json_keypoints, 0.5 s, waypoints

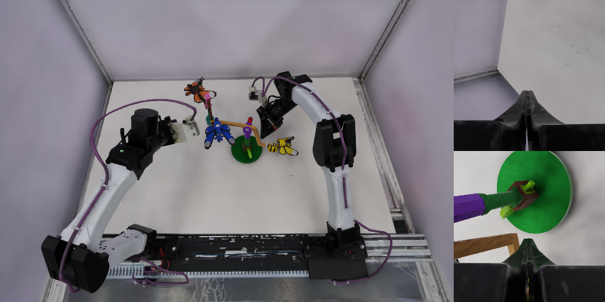R 398 -93 85, -15 65 -74, 75 -41 -52, 0. L 338 243 244, 79 -20 -58, -61 -26 -75, 0. Camera -150 17 968, 48 2 -88, -1 -100 -3
{"right": {"points": [416.5, -171.5, 174.3, 390.7, -88.9, 90.6, 405.8, -97.1, 80.2]}, "left": {"points": [243.3, 266.9, 313.3, 332.1, 240.6, 236.3, 344.3, 245.8, 251.3]}}

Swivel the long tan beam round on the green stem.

{"right": {"points": [408.0, -168.7, 174.0, 382.3, -86.5, 89.8, 397.3, -94.9, 79.5]}, "left": {"points": [243.5, 267.9, 313.6, 332.1, 241.5, 236.5, 344.4, 246.4, 251.5]}}
